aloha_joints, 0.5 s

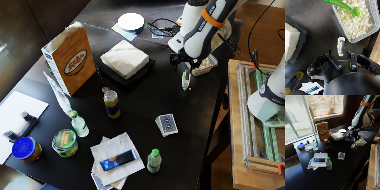R joints 2 11 -20 -159 19 168 -125, 342 -145 96, -2 0 -100, -100 1 2, 60. Camera 416 534 856, 10 -55 -83, -99 -17 0
[0.029, 0.199, -0.347, -2.772, 0.326, 2.938, -2.173, 0.71]

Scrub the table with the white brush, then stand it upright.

[-0.197, 0.293, -0.093, -2.795, 0.572, 3.085, -2.355, 0.71]
